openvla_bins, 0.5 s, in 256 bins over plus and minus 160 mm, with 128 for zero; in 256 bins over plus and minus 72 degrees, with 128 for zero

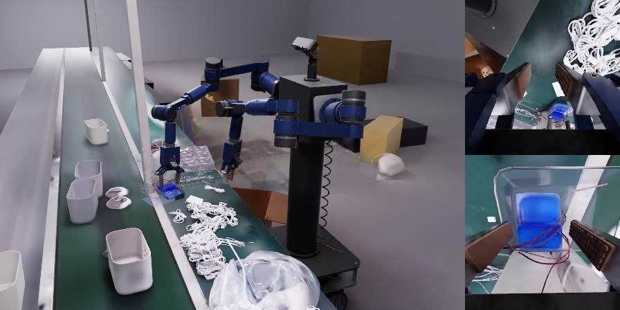R -286 139 1955, -4 98 19, -79 9 -60, 75. L -20 104 1866, -14 90 42, -50 30 -81, 36. Camera 851, 0 -94 -34

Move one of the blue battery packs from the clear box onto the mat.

130 130 130 128 128 128 255 128 128 128 128 128 128 120
